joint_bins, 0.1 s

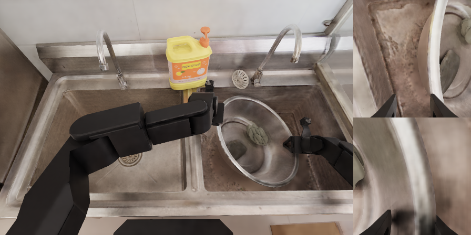R joints -51 60 88 -53 -98 14 32, 455 -509 63, 37 19 -91, 1 -98 -20, 35. L joints 70 6 -81 75 85 65 -60, 481 -150 248, 22 -26 -94, -21 -95 21, 32. Camera 154 -41 836, 50 1 -87, -1 -100 -2

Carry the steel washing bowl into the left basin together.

128 128 128 128 128 128 128 74 128 131 129 122 128 123 130 79
